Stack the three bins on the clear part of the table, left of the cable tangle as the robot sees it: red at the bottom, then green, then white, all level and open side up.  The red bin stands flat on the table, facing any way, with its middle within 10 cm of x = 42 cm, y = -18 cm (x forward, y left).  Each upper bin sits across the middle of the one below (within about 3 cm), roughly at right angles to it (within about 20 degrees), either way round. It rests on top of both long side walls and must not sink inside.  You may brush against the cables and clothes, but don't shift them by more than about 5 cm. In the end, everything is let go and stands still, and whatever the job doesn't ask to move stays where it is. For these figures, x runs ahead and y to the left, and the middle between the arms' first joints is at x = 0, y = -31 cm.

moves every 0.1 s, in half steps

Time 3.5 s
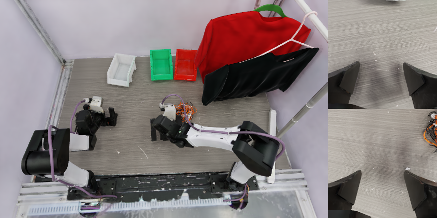C561 R495716338473576559596517522089 L426719367519540590598494482089

R503494508502502499495
R506490516505506497495
R516474538511512495492
R524460561519520492495
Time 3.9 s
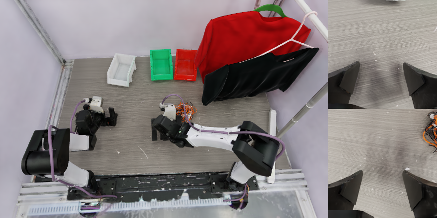C561 R496716339474576560596516521082 L426719367519540590598494482089

R538438597530530487492
R545418621538538484494
R554416635542542479491
R563424638541544475495
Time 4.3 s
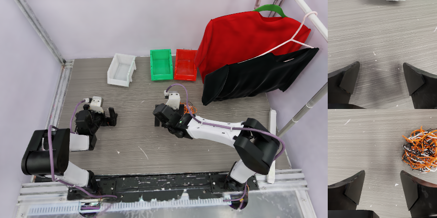C561 R500708353485568572599513509074 L426719367519540590598494482089

R573440639539546472500
R579448640537548473500
R582452647538550474500
R579450654542550477500
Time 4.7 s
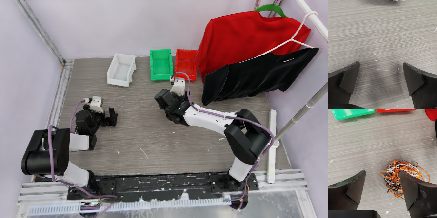C561 R511703375512555582599500485071 L426719367519540590598494482089

R579450659545550477500
R579450659546552479500
R582452655544552480500
R581452650545552482500
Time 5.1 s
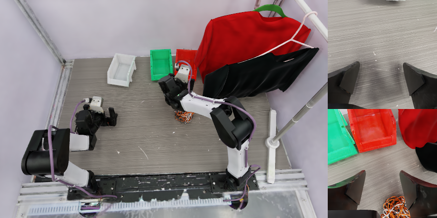C561 R523702398536539585593495462071 L426719367519540590598494482089

R573454627540546485500
R564454606536542486500
R547456574528532488500
R533456553523524492500
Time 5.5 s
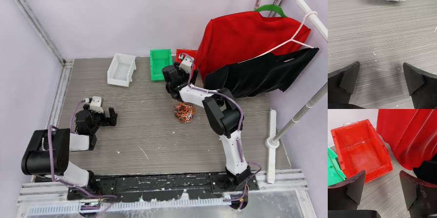C561 R531701414553525581585496447071 L426719367519540590598494482089

R522464529517516493500
R513468516512512497500
R509474511508510497500
R508478509506508498500
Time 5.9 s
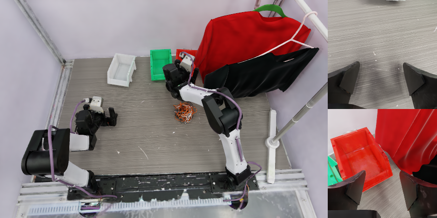C561 R532699416555521581583497444071 L426719367519540590598494482089

R507480507506506498500
R507486507505506497500
R507486507503506498500
R506490506
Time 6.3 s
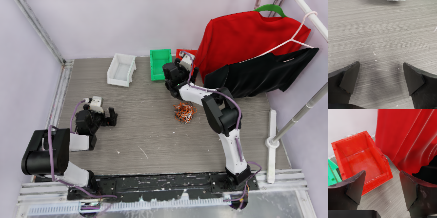C561 R533697417557519580582498442071 L426719367519540590598494482089

R504494502
hold
R501504497
R499504498
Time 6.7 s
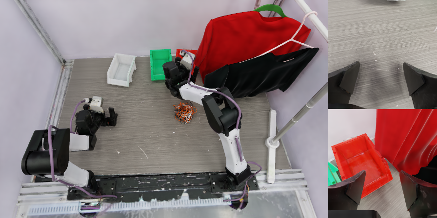C561 R533696417558518579581499441071 L426719367519540590598494482089

R499504498
R499504498
hold
hold
hold
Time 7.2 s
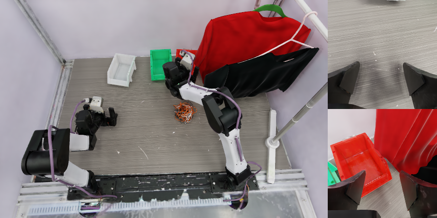C561 R533696417558518579581497441071 L426719367519540590598494482089

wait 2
R503500508
R509502513
R527506533
R542510552501496502500
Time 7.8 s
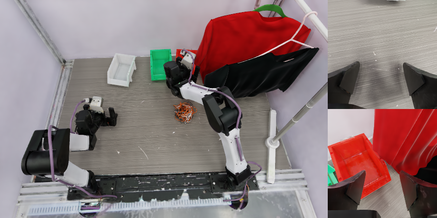C561 R535697418559518579580497441071 L426719367519540590598494482089

R551516569
R552518578504492502500
R530528567505492504500
R507538553505490504500
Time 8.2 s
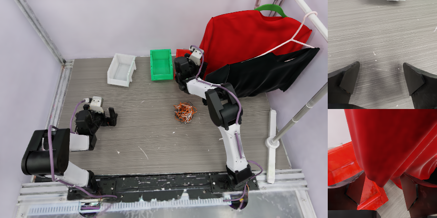C561 R546702428561520577579495439071 L426719367519540590598494482089

R487540535505490504500
R481536525507490503500
R482522519508492504500
R483508518508494504500
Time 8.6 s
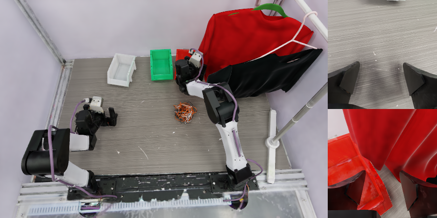C561 R546710430560520578580494440071 L426719367519540590598494482089

R486496514509494506460
R487490513509494506460
R488490511508494504460
R488492508508496504465
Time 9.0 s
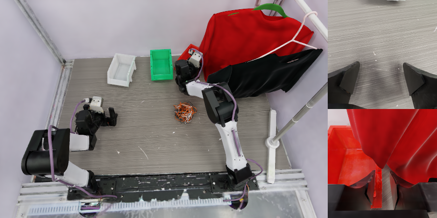C561 R546710431559520578581495441021 L426719367519540590598494482089

R488492508508496504471
R490492507507496503487
R492500503503496501490
R492500503503498501490
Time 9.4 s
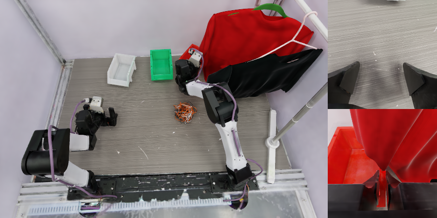C561 R545709432558519579581497442010 L426719367519540590598494482089

R494500502503498501490
R496500501
R497498499
R496500498
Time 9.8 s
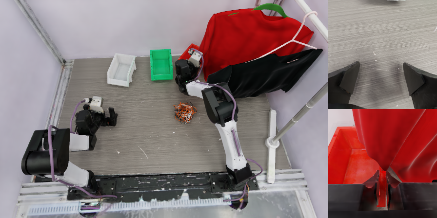C561 R545709432557518580582497442010 L426719367519540590598494482089

hold
hold
hold
hold
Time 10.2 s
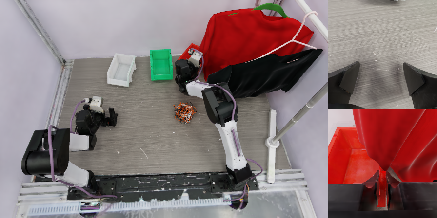C561 R545709432557518580582498442010 L426719367519540590598494482089

hold
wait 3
R503492498501502502490
R503486498502504503490
R504486492508508509490
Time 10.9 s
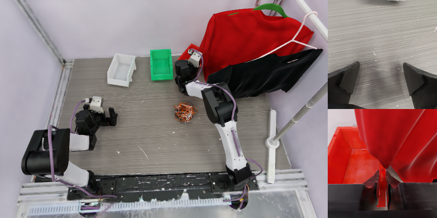C561 R544709432557518580582498442010 L426719367519540590598494482089

R507486488514512514490
R507486486521516520490
R510482486523518523490
R508484487524518525490
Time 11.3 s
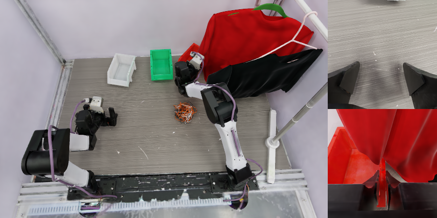C561 R545710431561516578578508438010 L426719367519540590598494482089

R508486490525516527490
R506486494527516525490
R505484497527514525490
R503482501528512527490
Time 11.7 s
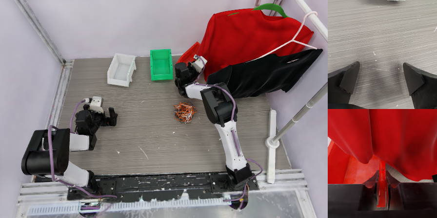C561 R546710430564515576572522435010 L426719367519540590598494482089

R502478503531512528490
R498468508532510529490
R496460512533510528490
R486448514532506527490
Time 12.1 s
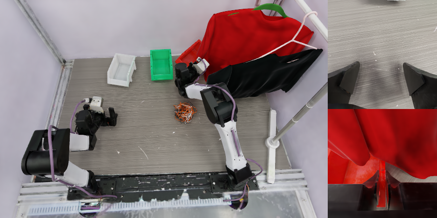C561 R545709431564514576567537436010 L426719367519540590598494482089

R478436517533502528490
R465420519531496525490
R456404520532492522490
R449388517529486519490
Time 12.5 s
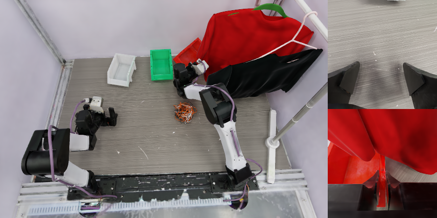C561 R541708431562513577565546440010 L426719367519540590598494482089

R443372516528482517490
R442358510526478514490
R446350505527476511490
R447352492522472504490
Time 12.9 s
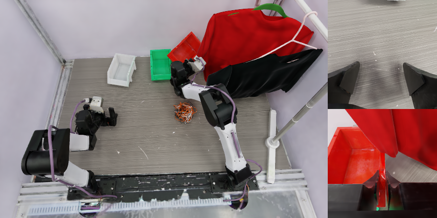C561 R533697432554510584568553450010 L426719367519540590598494482089

R446364481516470499490
R440384461509462489490
R432392449506456484490
R425404430503448476490
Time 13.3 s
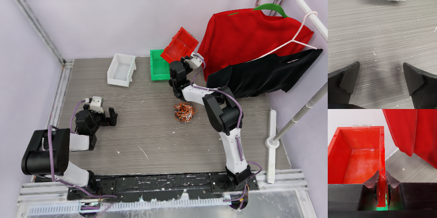C561 R525687425540507592579549462010 L426719367519540590598494482089

R418408420506442472490
R415422408506436469490
R410434401507434467490
R408456398506432465490
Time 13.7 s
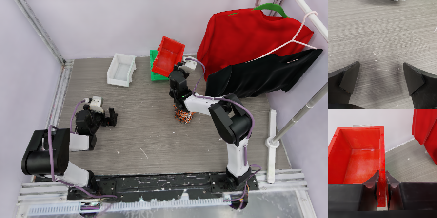C561 R513684410513507599593534486010 L426719367519540590598494482089

R405470397506430465490
R406490399506428465490
R406506402505428468490
R407522408505430468490
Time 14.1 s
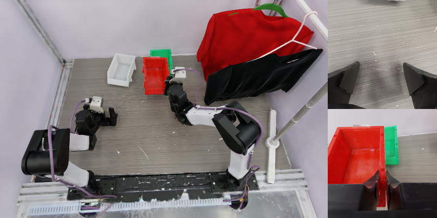C561 R500690394481513597597515517010 L426719367519540590598494482089

R406532414504430471490
R415530427505438475490
R424524440507444481490
R443512461508458487490
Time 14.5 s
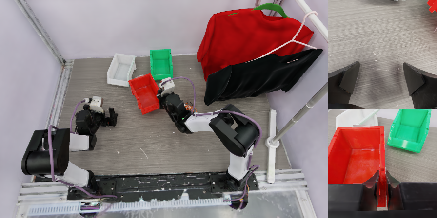C561 R490699382456521588590503544010 L426719367519540590598494482089

R457510476507468493490
R472502487507480496490
R481494496506488501490
R486486500507492503490
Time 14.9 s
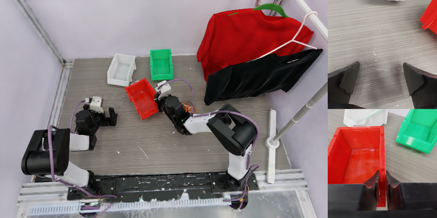C561 R487702379450523584586499552010 L426719367519540590598494482089

R487484502505494504490
R489484502505494504490
R489484502505494504490
R491484504505496504490
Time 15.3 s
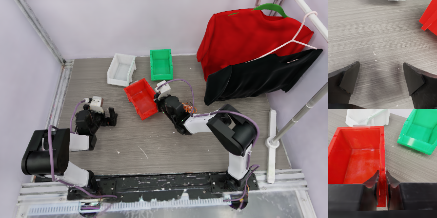C561 R486702379448522583584499554010 L426719367519540590598494482089

R493486504505498504490
R496490505
R498492504
R499494503
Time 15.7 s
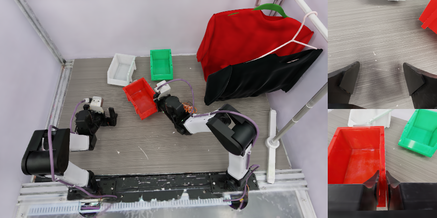C561 R485701379447520582584499554010 L426719367519540590598494482089

R499496503
R499496503
R499496503
R499496503
R499496503
R499496503
R499496503
R499496503
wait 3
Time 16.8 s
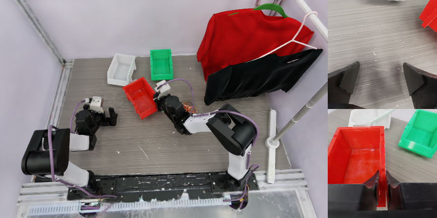C561 R485700379447519583584499554010 L426719367519540590598494482089

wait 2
R500512500
R500520500
R499542498
R499558498
R501560497
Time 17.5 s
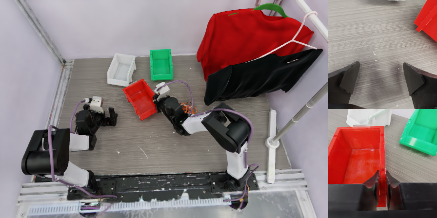C561 R484706380447520582584499554010 L426719367519540590598494482089

R503556493
R504538492
R506528491
R508526487499502498520
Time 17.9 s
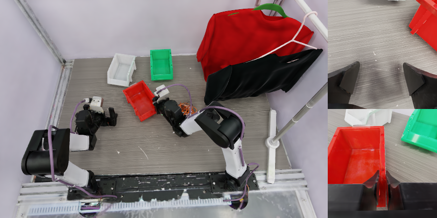C561 R483710381447517583584499554010 L426719367519540590598494482089

R510526486496502498519
R512526485495502496518
R512530485494502494500
R513532484494502494500
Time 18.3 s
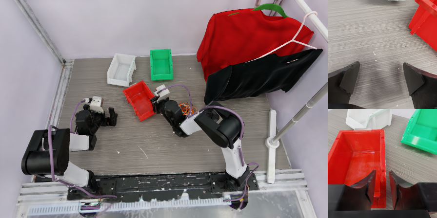C561 R483709381447515583584500554028 L426719367519540590598494482089

R513534484493502493500
R512532485493500493500
R510516486494500494500 L502490506500500500489
R508498487 L503482512500498500489
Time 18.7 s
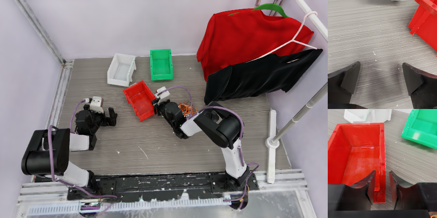C561 R485712379447518583584499554028 L426720366520541589598493482083

R512470482496500498508 L511454531502496499481
R514444478499500498508 L517422551505494497488
R523420470497500499510 L529384579508490497480
R528408467498500501505 L536370589506486494488
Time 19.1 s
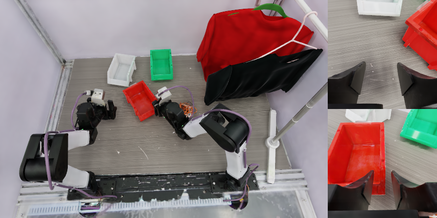C561 R487706376447520583584499554038 L430709374520538590598494481060

R548420446491498494507 L553390594497484495481
R565440428482496488505 L563414595491480497489
R581456410475494481500 L578448599486478500492
R588462401471492478500 L588476603481476503500
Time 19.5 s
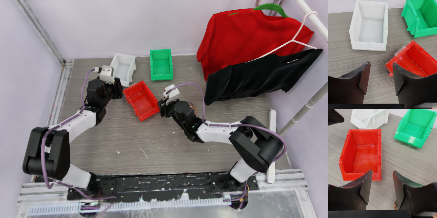C561 R496692367447523582584499554043 L443692392517536592598493484046

R579478406471490478500 L594494605482474505500
R570500415471490478500 L597496606484472506500
R555524434471492478500 L595496603490470507500
R543538449474494479500 L593500599493470507500
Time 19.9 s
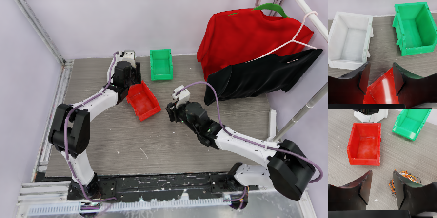C561 R504685356446531578582498557043 L463692409510542590600496491046

R530538466480496484500 L583504589493472507500
R521528477486496490500 L579508582494474506500
R514516486489498495500 L559508564497476507500
R509508489493498497500 L545506549497478507500
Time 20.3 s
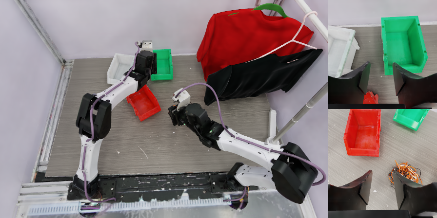C561 R507689354448539576581497558043 L478694423502542591600499499046

R507502493 L523506528496482505500
R506498494 L512498518498486504500
R507498496 L498496508499488503500
R503498498 L493492504501490502500
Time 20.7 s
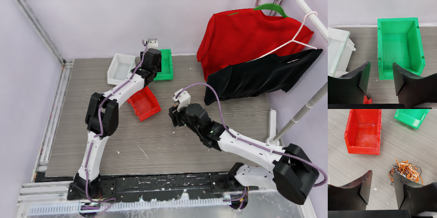C561 R507689353447540575581497559043 L481696426497544590600501502046

L495490503503492501500
L497490502502494499500
L499488503502494499500
L499490503502494499500
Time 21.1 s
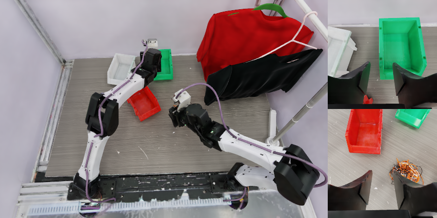C561 R507690352446540574580498559043 L481695426496544590600501504046

L499488503
L501494502
hold
hold
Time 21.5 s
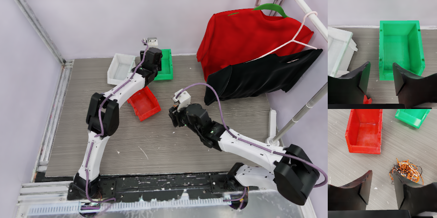C561 R507690352447540574581498559043 L481694426494543590600501506046

hold
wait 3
L499506506
L498514511
L497534528
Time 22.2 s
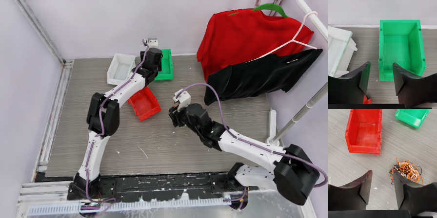C561 R507690352447540574581498559043 L481696427494544590600501506046

L493552543502504499500
L494562552
L492564556
L488544554
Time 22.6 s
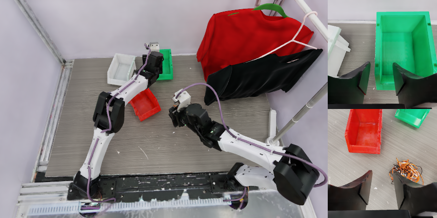C561 R507690352447541574581498559043 L482708432494546589600501506046

L492522549506504498500
L494504535506504498500
L497494528506506498500
L496492519504506499460
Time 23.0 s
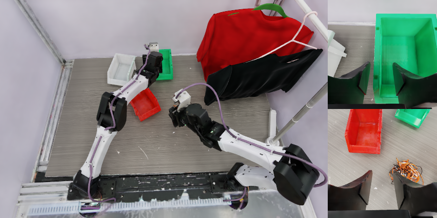C561 R507690352447541574581498559043 L482711436494544589600500506040

L493494514503506501460
L491496511503504501468
L491500508501504502491
L491500508501504502491
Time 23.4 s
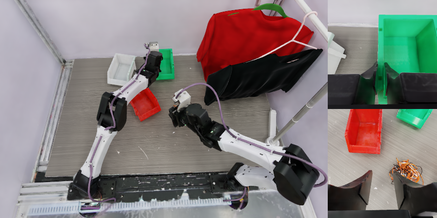C561 R507690352447541574581498559043 L482710437495544590600500506010

L491498508501504502491
L491490508
L493480507
L492452498501508502491
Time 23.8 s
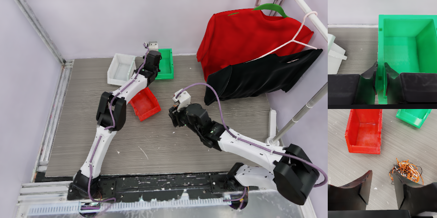C561 R507690352447540574581498559043 L481710438496544590600500504010

L492426488501516502491
L487392463500534500491
L479358437499550498491
L472338411502564496491
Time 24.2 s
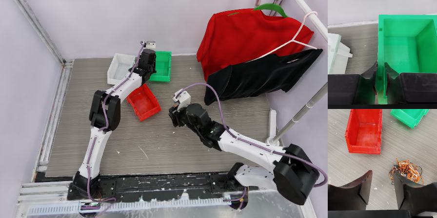C561 R507690352447540574581498559043 L477705432508550586600502490010

L470326405509572492491
L468352391511576491491
L472388382512580492491
L473426366510582493491
